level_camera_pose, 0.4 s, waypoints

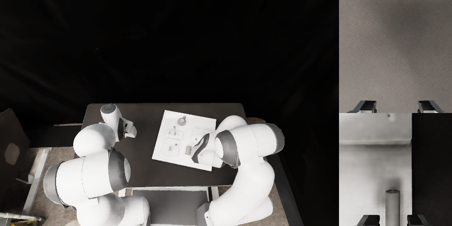R 269 1168 422, 0 100 0, 98 0 -22, 26. L -278 1020 495, 0 100 0, 98 0 -21, 39. Camera 1200, 1 84 54, 100 -1 0
R567792356500600500598500478026 L430755374500600500598500479039

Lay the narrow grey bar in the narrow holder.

R567794357500600499598499479027 L430755374500600500598500480040
